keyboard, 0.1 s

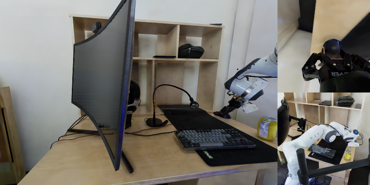R 672 322 840, -23 85 48, -90 -1 -43, 69. Camera 362, 0 17 99, 100 -1 0

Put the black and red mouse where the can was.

> d2 f3 w2 x40
